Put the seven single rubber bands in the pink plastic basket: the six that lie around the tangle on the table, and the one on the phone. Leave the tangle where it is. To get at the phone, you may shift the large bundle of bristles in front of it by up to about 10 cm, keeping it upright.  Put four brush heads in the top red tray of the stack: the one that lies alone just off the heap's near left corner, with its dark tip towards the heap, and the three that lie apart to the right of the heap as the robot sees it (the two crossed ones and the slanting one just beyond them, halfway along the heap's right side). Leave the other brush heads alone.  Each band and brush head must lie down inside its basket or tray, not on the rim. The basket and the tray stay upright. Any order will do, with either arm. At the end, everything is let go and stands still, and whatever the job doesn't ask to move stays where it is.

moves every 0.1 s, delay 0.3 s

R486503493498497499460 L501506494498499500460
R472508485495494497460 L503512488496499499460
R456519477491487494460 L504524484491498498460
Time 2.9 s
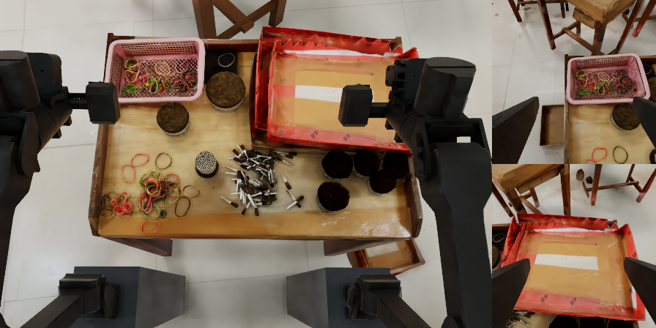C572 R560655336497564577600503502086 L428655337500565576600501498086

R448528473488483491470 L503532484487496498468
R446537472485478489492 L503540484483494497490
R447540473483476487500 L503544484480494496500
R450544474482474486500 L504546484477493496500
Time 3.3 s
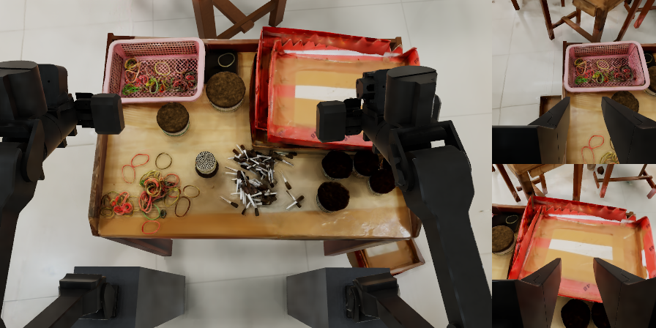C572 R547659330491571570599498514026 L429662332500572570600500500025

R450545474482473486500 L504546485476493496500
R452546475482472486500 L503546486476493496500
R451546474481472486500 L503545486477493496500
R452546474482474487500 L503544486479494496500
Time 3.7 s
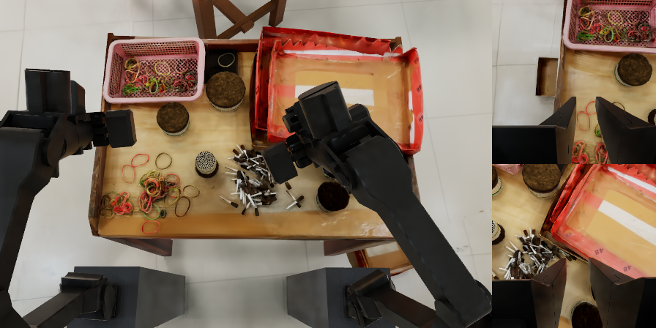C572 R526676319485587546587489548020 L430679325498589546599497510018

R453546475484475488500 L503543486481494496500
R454542476487479490500 L503536488486495497500
R456537477489482491500 L503530490489496498500
R466526482492489494500 L502521492493498499500
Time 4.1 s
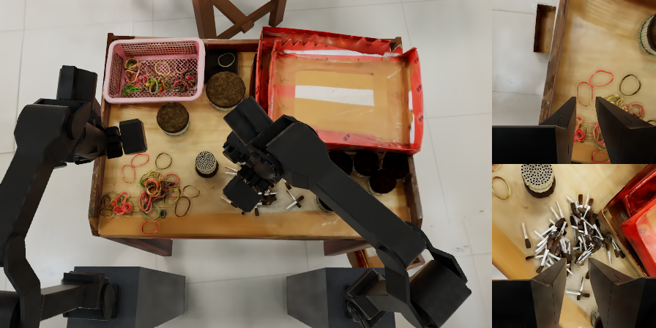C572 R506694309490598517561492579020 L431697320498599516598498521018

R474517487495493496500 L502515493496499499500
R487507494498497499500 L501508496
R496502498 L500503499
hold
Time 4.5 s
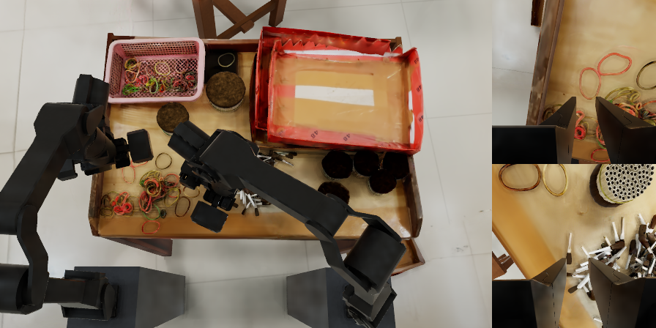C572 R491708301499600502541499591020 L432708315500600502597500525018

hold
hold
hold
R500511501 L500512500
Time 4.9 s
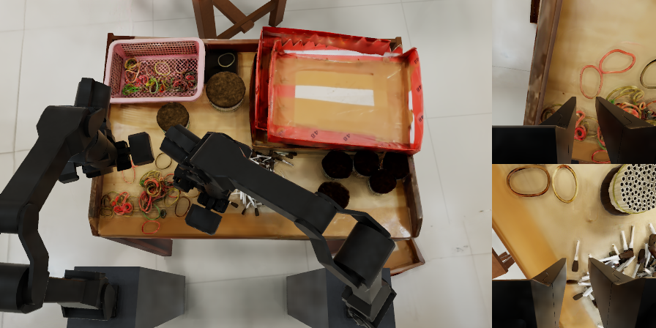C572 R489709300499600501540500592020 L432710315500600501597499525018

R501523503 L499524500499500500500
R501526503 L499528499
R500523502 L499524500
R499515501 L500516500
R500510501 L500510499
R500505500 L500505500
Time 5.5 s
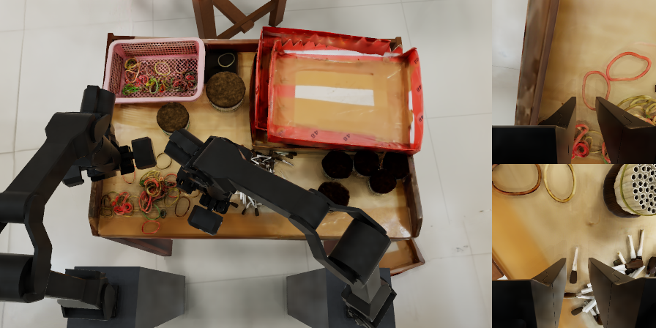C572 R489717301499600501540500592020 L432718315500600501597500526018

R500504500 L500504500
R500504501 L500503500
R500504501 L500503500
R500503500 L500503500
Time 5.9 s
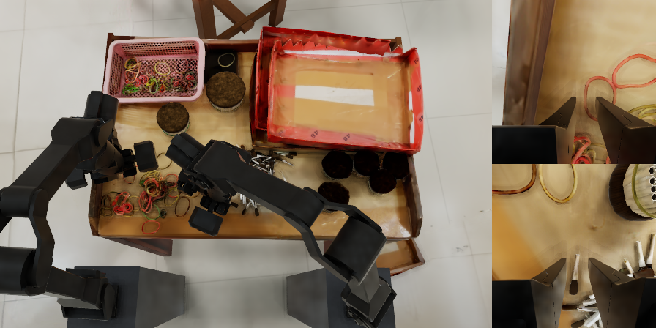C572 R489721301499600501540500592020 L432722315500600501597500526018

R500504500 L500504499
R500503500500500499487 L500504499499500500488
R500502500500500499487 L500504499499500500488
L500501499499500500495
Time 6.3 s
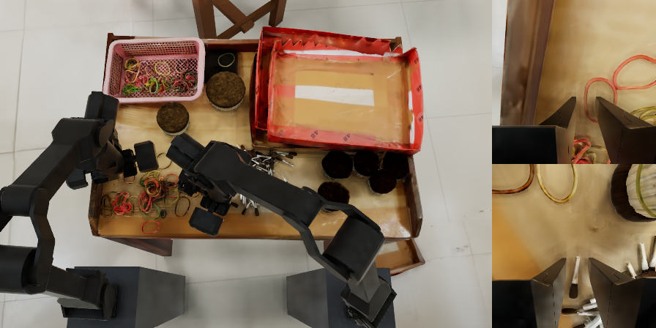C572 R489722301499600501540500592020 L432723315500600501597500526018

L500500498499500500505
R501498500 L499498499
R501494500 L499494499
R500483500 L500484499
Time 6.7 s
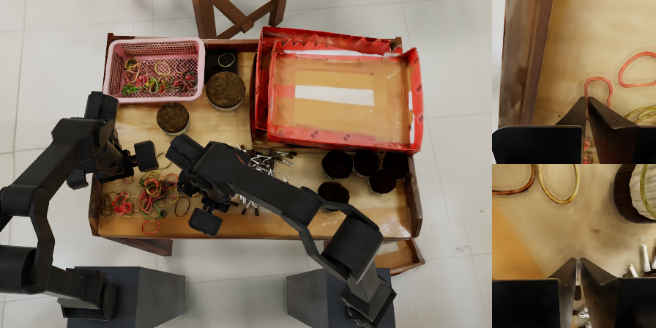C572 R489722301499600501540500592003 L432723315501600501597499526002

R500474499 L500475500
R500467500 L500467501
R501465499 L500466499
R500478500 L500479500
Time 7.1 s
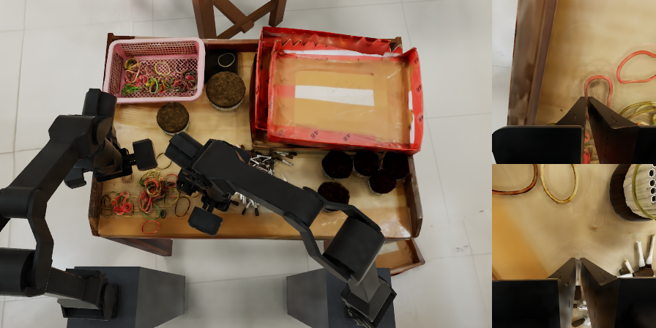C572 R489718301499600500540500592003 L432719315501600500596499526002

R500493500 L500493500
hold
hold
hold
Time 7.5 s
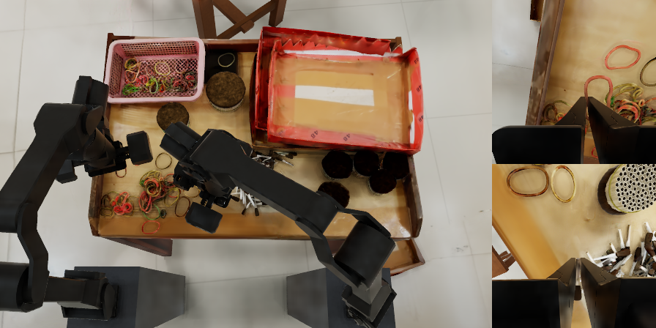C572 R489708301499600500540500592003 L432709314501600500596499526002

hold
R504486504500502500500 L501497513501501500500
R508472508500504500500 L501495525502502500500
R519462523501508501500 L502488542505503501500
R528461535502510501500 L503482551506504501500
R536470546502513502500 L503477557507505500500
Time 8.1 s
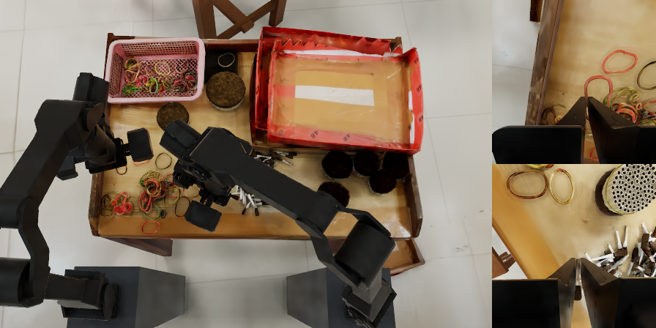C572 R489705302499600500541500591003 L432708318501600501597499526002

R539478550502514502500 L502477557507506500500
R540490553502515501500 L502480558508506501500
R540497553503516501500 L503483559508506501500
R539507552503515501500 L503497559508506500500
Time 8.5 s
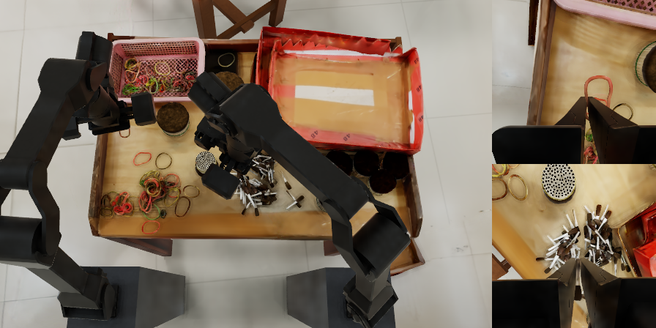C572 R502692316498600503555499584003 L434701338500600509598498520002

R538513552502515502500 L502509558508506500500
R533523546501512501500 L503527543506505500500
R528528540502510501500 L502536530505504500500
R518527526502506501500 L501536515503503500500
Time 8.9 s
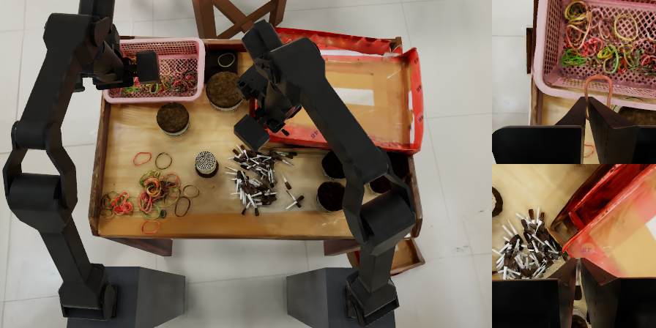C572 R518692337498600506572498570003 L435698361501598520599497511002

R510524516501504501500 L500529507
R504514506 L500514502
R500505502 L500505500
hold
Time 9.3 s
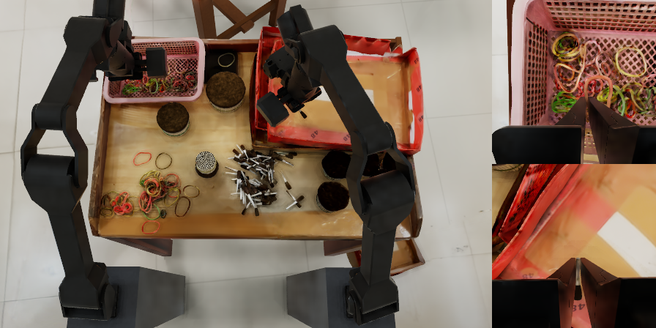C572 R528703350498600508580497560003 L436711372502597525600496506002

hold
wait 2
R501498500500500500515 L500498500500500500516
R500497499500500500515 L500497500500500500516
R500488495500504500507 L500488499500503501508
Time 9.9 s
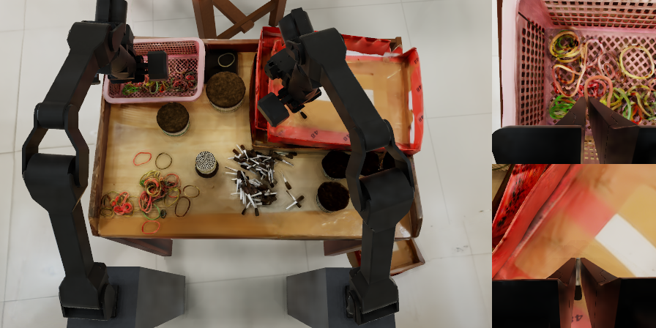C572 R529705351497600508580497560003 L436714372503597525600496505002

R500480491499508500500 L500482496499505501500
R501474478498518501500 L501474488498509502500
R501472467498525502500 L501470481497513502500
R500478457498533502507 L502474470495518503500
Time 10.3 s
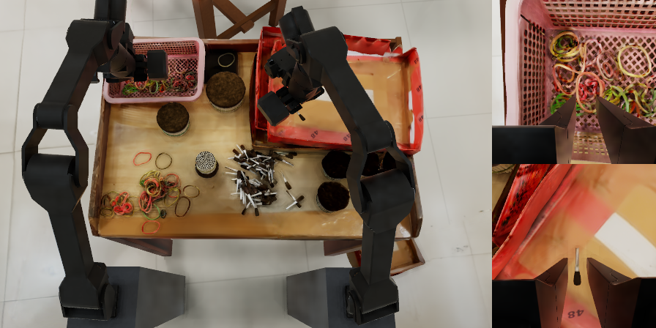C572 R529702350497600509582497557017 L436711372503597525600497503018

R500484451497537502507 L503479462494521504500
R500492448497541502500 L503491456493524505500
R500498447496543502500 L503497454493525504500
R500507447496543502500 L503505454493525504500
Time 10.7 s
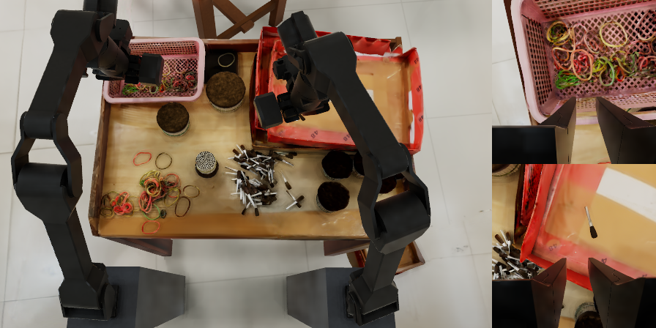C572 R528692337499600507597500524021 L436700363504598519599499483018

R500512448497543503500 L502510455494524504500
R500521452497540502500 L503515458494522504500
R500528456497537502500 L503518460495520503500
R500532466498529501500 L502518468496515503500
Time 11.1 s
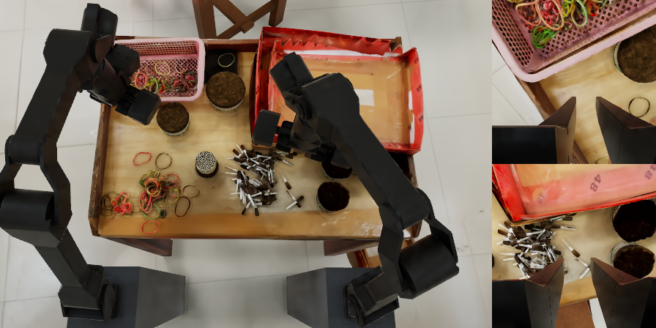C572 R528691316500600503594501465024 L437699344504600509587501451018

R500533476498523501500 L501518475497512502500
R499527487499515501500 L501515484498507501500
R499522493499510501500 L501513488499505501500
R499511498500504500500 L500507494
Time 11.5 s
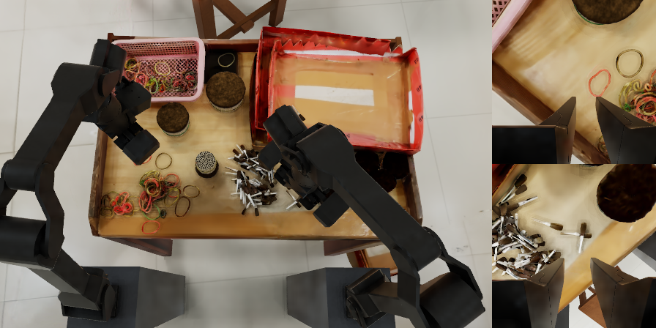C572 R527702300500600501567501426024 L438705330501600502572500431018

R501504499 L500502499
hold
hold
hold
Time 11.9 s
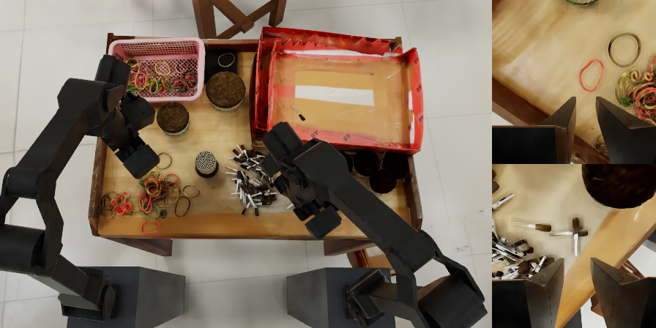C572 R527709297499600500558501419024 L438710326500600500568500427018

hold
R499512500 L500512502499498500500
R498524500 L501525504499497500500
R498528500 L501529502499497500500
R499524501 L500525502
R499516500 L500517501
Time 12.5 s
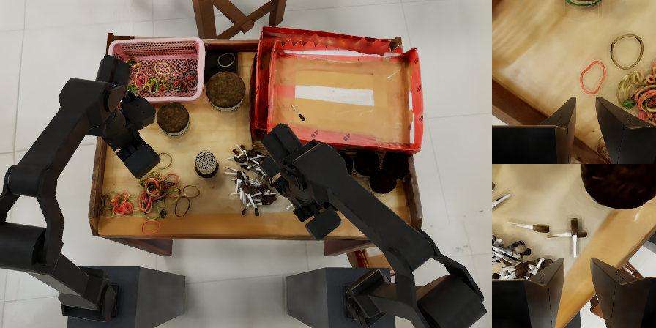C572 R527711297500600500559500419024 L438712326500600500569500427018

R500510500 L500510500
R500505501 L500506500
R500504500 L500505499
R499504499 L500504500
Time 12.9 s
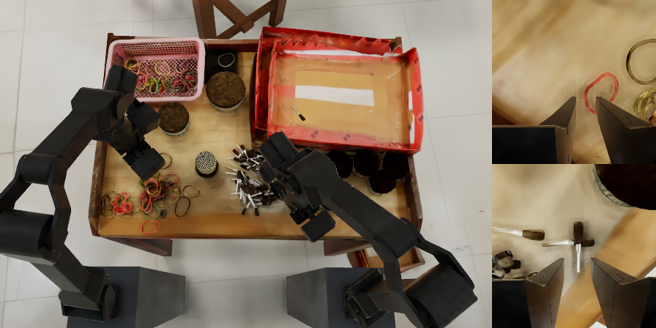C572 R527720297500600500559501419024 L438721327500600500570500429018

R500504500 L500503499
R500503500 L500503499
R500503500 L500504499
R500502500499501500483 L500503500500499500487
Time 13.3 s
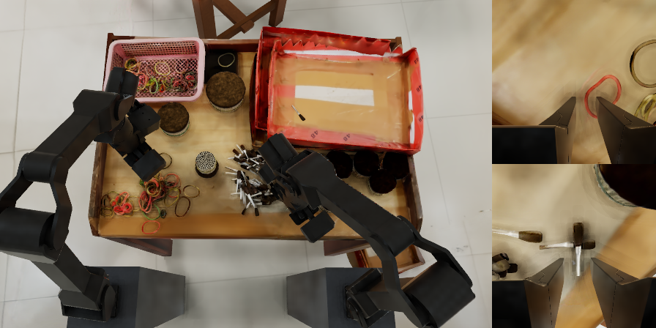C572 R527721297500600500559501419024 L438722327500600500570500429018

R500502500499501500483 L500504499500499500487
R500502500500500500494 L499502500
L499502499
R501498498 L499498499
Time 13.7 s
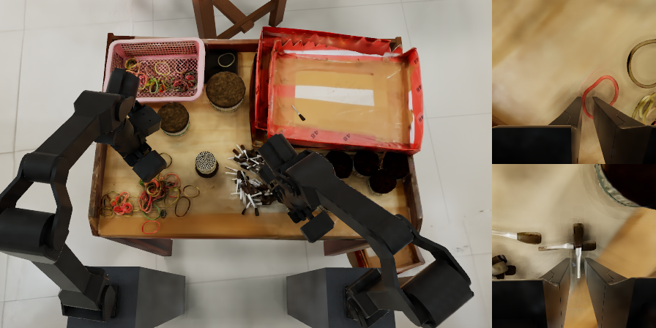C572 R527722297500600500559500419008 L439723327501600500570499429005

R501495499 L499495499
R500484499 L499484501
R500474500 L500475500
R500468500 L500468500
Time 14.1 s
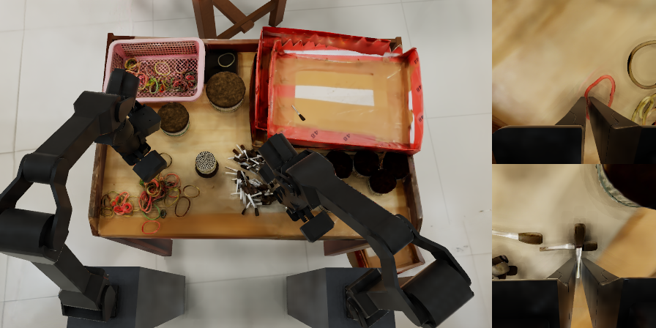C572 R527722298499600500558501419004 L439722327501600500571500429002

R500466500 L500466499
R500479500 L500479499
R500493500 L500493500
hold
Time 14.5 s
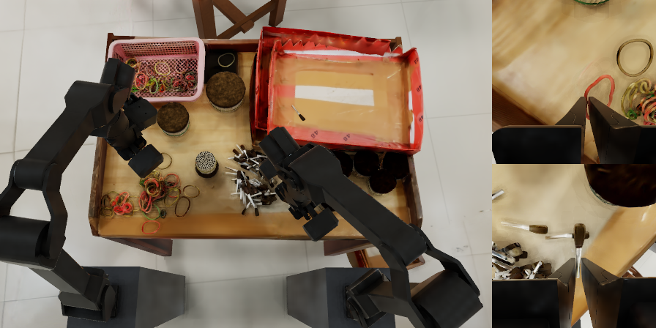C572 R527712297500600500559500419004 L439713327500600500571500429002

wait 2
R502486506500497500500 L500493511501498500500
R503472512501494500500 L501487522502497499500
R506462530502487500500 L502478539505493498500
R509460544503482499500 L503475549506490498500
